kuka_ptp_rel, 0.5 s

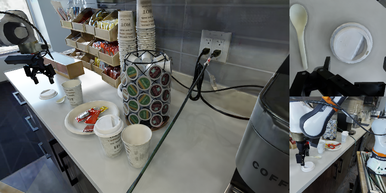R joints 43 17 -21 -125 3 142 4, 523 200 65, 2 -5 -100, -25 97 -6, 89. Camera 2 -615 456, 78 35 -52, 40 -92 -3

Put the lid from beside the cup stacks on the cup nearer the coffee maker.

PTP_REL {A1 -0.78, A2 -0.10, A3 0.47, A4 -0.12, A5 0.77, A6 0.23, A7 -0.92}
